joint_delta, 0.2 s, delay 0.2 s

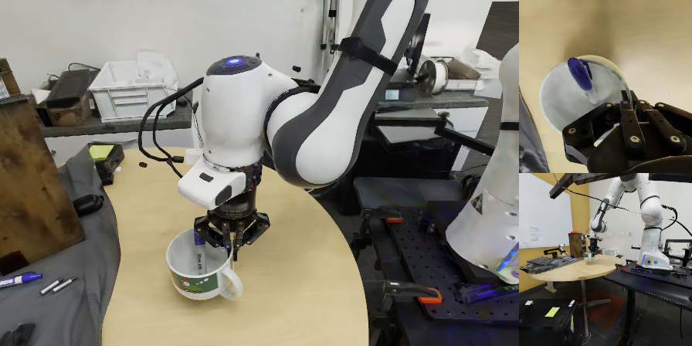R joints 0 18 7 -137 -5 158 -90, 510 66 103, 6 2 -100, -98 -16 -6, 6. Camera 452 472 568, 2 -82 -57, -100 -2 0

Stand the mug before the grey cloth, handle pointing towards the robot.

R487562549613465439331494
